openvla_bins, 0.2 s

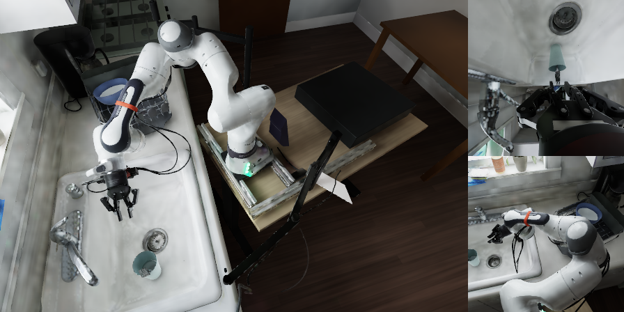R -400 223 914, 26 96 -6, 96 -25 13, 34. Camera 922, 0 -57 -82

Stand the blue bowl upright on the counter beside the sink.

118 107 129 133 132 134 99
